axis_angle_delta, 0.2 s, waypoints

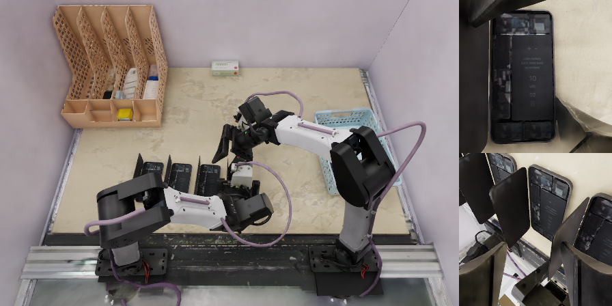R 281 42 88, 2 66 -75, -7 -75 -66, 60. L 203 -2 19, 80 -6 -60, -7 -100 0, 72. Camera -111 33 859, 48 -1 -88, -2 -100 1

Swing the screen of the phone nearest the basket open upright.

right position: 0.3 -4.3 1.8; rotation: 0.30 -0.95 -0.06 1.3; gripper: 6.0
left position: -0.2 0.0 0.4; rotation: 0.33 0.86 -0.39 0.1; gripper: 6.8
